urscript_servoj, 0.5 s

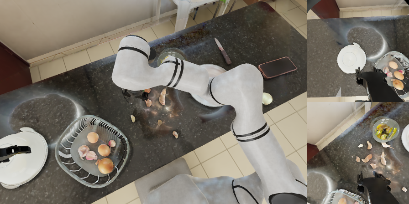R joints 108 82 -125 -47 -93 -102 273, 416 -27 101, 21 1 -98, -59 -79 -13, 51. L joints -76 -41 127 42 83 111 -178, 376 403 143, 8 4 -100, -3 -100 -4, 61. Camera 180 11 645, 32 -15 -93, -43 -90 0
servoj([1.8772, 1.4309, -2.1872, -0.8284, -1.6222, -1.7884, 4.7674]) # right
rq_move(47) # right
servoj([-1.3302, -0.7184, 2.2182, 0.7382, 1.4478, 1.9457, -3.1110]) # left
rq_move(4) # left

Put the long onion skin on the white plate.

servoj([1.6521, 1.3294, -2.2364, -0.8058, -1.7217, -1.6205, 4.4016]) # right
rq_move(39) # right
rq_move(0) # left
